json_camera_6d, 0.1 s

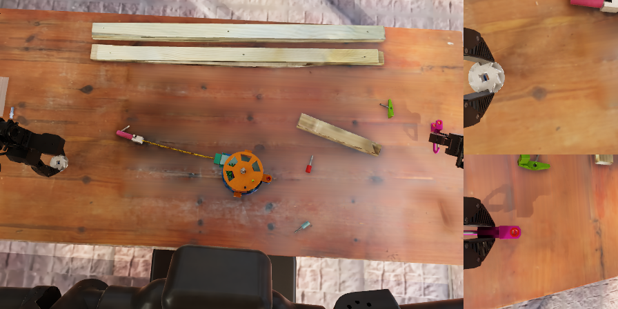R 604 -50 1115, 4 -19 98, 99 12 -2, 16. L -504 21 1096, 7 26 96, -21 95 -24, 42. Camera 1122, 0 -23 -97
{"right": {"position": [0.604, -0.050, 1.115], "rotation": [0.112, -0.974, -0.198, 0.993, 0.119, -0.021], "gripper": 0.016}, "left": {"position": [-0.504, 0.021, 1.096], "rotation": [0.974, 0.187, -0.125, -0.213, 0.948, -0.238], "gripper": 0.042}}

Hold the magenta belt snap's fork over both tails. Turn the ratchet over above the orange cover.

{"right": {"position": [0.556, -0.039, 1.092], "rotation": [-0.048, -0.980, -0.191, 0.999, -0.050, 0.010], "gripper": 0.000}, "left": {"position": [-0.455, 0.003, 1.080], "rotation": [0.968, 0.197, -0.153, -0.229, 0.947, -0.225], "gripper": 0.000}}
